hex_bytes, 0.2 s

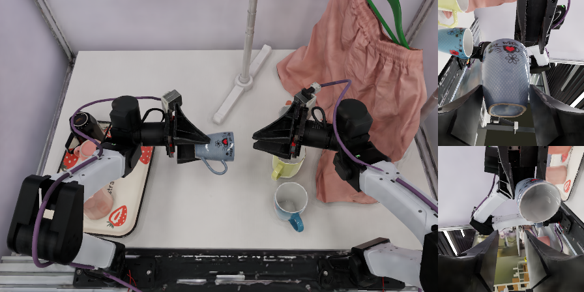R 70 674 403, -96 8 27, 7 100 -4, 35. L -53 721 412, 100 7 5, 7 -100 4, 60. Camera 948, -2 87 50, 100 3 0

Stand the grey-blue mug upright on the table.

7F97F78028477D77F89807F282583F7D67F97E7C4D
